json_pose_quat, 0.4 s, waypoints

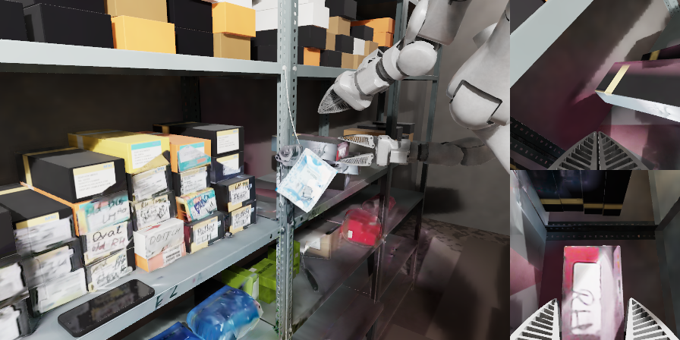R 424 -148 180, 90 44 0, -1 1 100, 67. L 397 47 329, 84 -35 -41, -54 -58 -61, 0. Camera -103 945 397, 62 -74 -24, -77 -64 0
{"right": {"position": [0.424, -0.148, 0.180], "rotation": [0.377, 0.369, 0.601, 0.600], "gripper": 0.067}, "left": {"position": [0.397, 0.047, 0.329], "rotation": [0.091, -0.711, 0.447, -0.535], "gripper": 0.000}}

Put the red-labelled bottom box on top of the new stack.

{"right": {"position": [0.412, -0.252, 0.187], "rotation": [0.340, 0.346, 0.622, 0.614], "gripper": 0.056}, "left": {"rotation": [0.090, -0.711, 0.446, -0.535]}}
